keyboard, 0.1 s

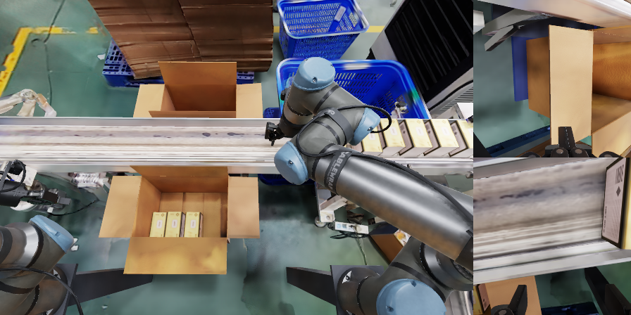R 158 665 338, 1 100 0, 99 -1 -15, 75. L -576 774 176, 67 74 0, 74 -67 0, 0. Camera 802, 0 92 40, 100 0 0

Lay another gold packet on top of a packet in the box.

R> d21 f4 w13 x1 L> x1
